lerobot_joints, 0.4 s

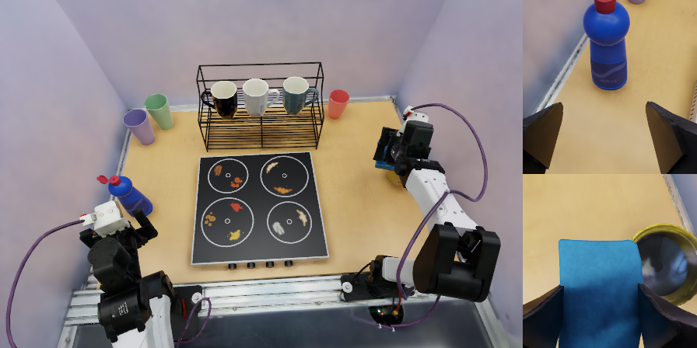R joints -14 73 50 -11 4 4, 362 -401 161, 78 -27 -57, -33 -94 -1, 66. L joints 16 3 29 -40 -5 -1, 165 371 202, 90 37 -23, 38 -93 1, 84. Camera -129 27 879, 52 -2 -85, -7 -100 -2
{"right_j1.pos": -14.0, "right_j2.pos": 73.4, "right_j3.pos": 49.7, "right_j4.pos": -10.5, "right_j5.pos": 4.3, "right_j6.pos": 3.9, "right_grip.pos": 77, "left_j1.pos": 16.5, "left_j2.pos": 2.6, "left_j3.pos": 28.8, "left_j4.pos": -40.1, "left_j5.pos": -5.3, "left_j6.pos": -1.1, "left_grip.pos": 99}

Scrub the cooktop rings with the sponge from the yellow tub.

{"right_j1.pos": 8.9, "right_j2.pos": 68.3, "right_j3.pos": 43.5, "right_j4.pos": -12.6, "right_j5.pos": 3.6, "right_j6.pos": 3.2, "right_grip.pos": 29, "left_j1.pos": 16.4, "left_j2.pos": 2.6, "left_j3.pos": 28.8, "left_j4.pos": -40.1, "left_j5.pos": -5.3, "left_j6.pos": -1.1, "left_grip.pos": 100}
